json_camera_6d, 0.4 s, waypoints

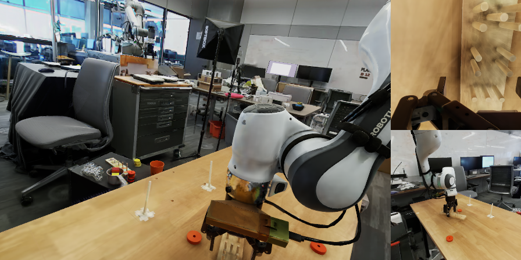R 81 284 494, -12 94 31, -95 -20 24, 84. Camera 419, 14 -94 -31
{"arm": {"position": [0.081, 0.284, 0.494], "rotation": [-0.285, 0.263, -0.922, -0.950, -0.202, 0.236], "gripper": 0.084}}

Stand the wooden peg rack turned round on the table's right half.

{"arm": {"position": [0.080, 0.284, 0.494], "rotation": [-0.285, 0.264, -0.921, -0.950, -0.208, 0.235], "gripper": 0.081}}
